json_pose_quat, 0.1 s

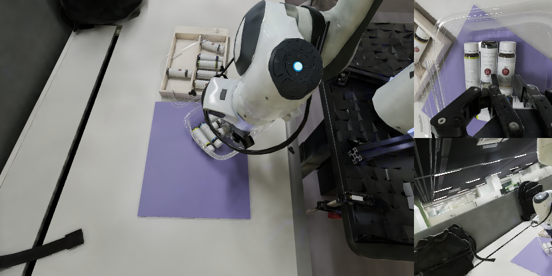R 421 48 32, 18 -28 -94, -54 78 -33, 29. Camera 452 351 566, 3 -45 -89, -100 -7 0
{"arm": {"position": [0.421, 0.048, 0.032], "rotation": [0.045, -0.293, 0.941, -0.163], "gripper": 0.029}}

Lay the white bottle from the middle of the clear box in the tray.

{"arm": {"position": [0.422, 0.049, 0.028], "rotation": [0.050, -0.300, 0.939, -0.161]}}
